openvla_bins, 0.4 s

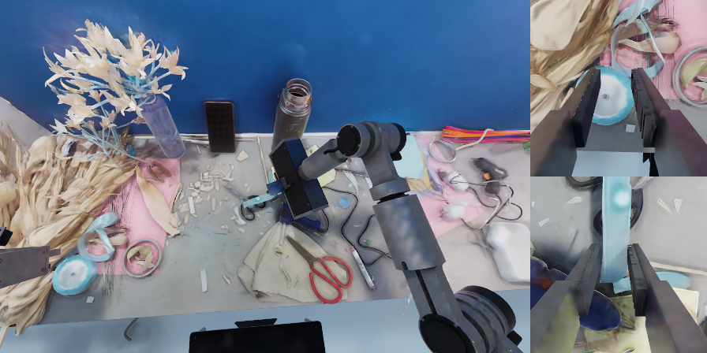R 19 50 610, -37 34 87, -35 -91 21, 18. L -423 148 439, -9 16 98, 99 -5 10, 21. Camera 622, 6 -44 -90

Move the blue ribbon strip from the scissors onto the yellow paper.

129 127 128 127 129 131 0 128 128 128 128 128 128 55
